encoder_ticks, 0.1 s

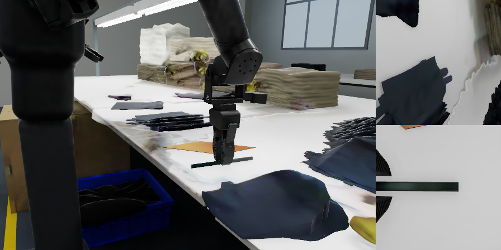R joints 62 -123 -31 -98 -151 37 -35, 384 -355 14, 0 0 -100, -14 -99 0, 25. L joints 50 29 86 -149 49 61 -53, 264 433 256, 75 -32 -58, -40 -92 -2, 94. Camera -81 -972 300, 48 84 -24, 87 -49 1
2752,651,1696,929,328,2472,1644,25,2616,2380,3026,356,2610,2744,1450,94

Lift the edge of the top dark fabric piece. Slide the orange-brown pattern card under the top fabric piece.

2745,654,1696,926,325,2477,1638,30,2616,2380,3026,356,2610,2744,1450,94
